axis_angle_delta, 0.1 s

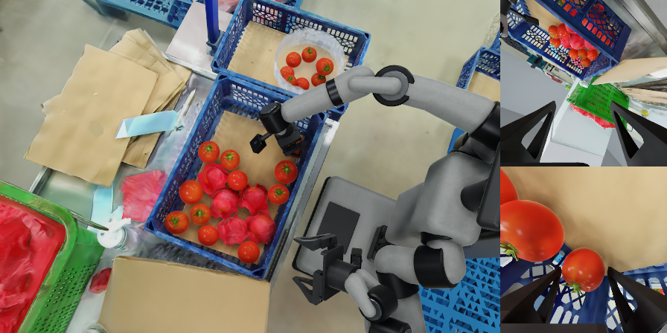R 392 -62 285, -46 6 -88, 61 -70 -37, 76. L 279 266 552, 78 1 -63, -35 83 -43, 89. Camera 366 327 1448, 10 -23 -97, -92 -40 0

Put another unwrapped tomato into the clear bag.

right position: -0.2 0.3 -0.7; rotation: -0.05 -0.92 0.39 1.0; gripper: 7.7
